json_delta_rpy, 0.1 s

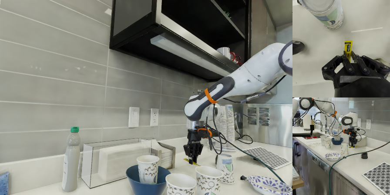R 672 -198 51, 2 0 -100, 12 99 0, 27. Camera 237 531 316, 75 -65 7, -66 -75 6

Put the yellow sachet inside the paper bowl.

{"arm": {"position": {"x": 0.1, "y": 0.2, "z": -0.9}, "grip": 0.00}}
